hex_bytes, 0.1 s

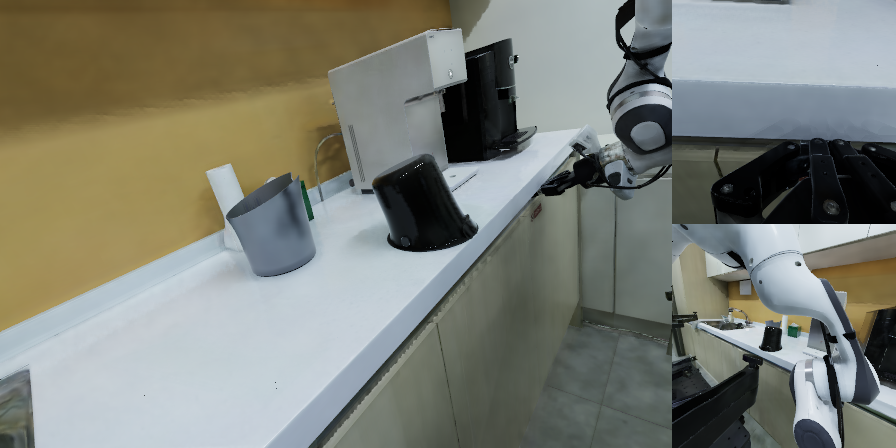R 466 341 883, -66 41 63, 68 -2 73, 0. Camera 656, -8 31 95, 97 25 0

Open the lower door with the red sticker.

7F580181C80A8037FAFFF
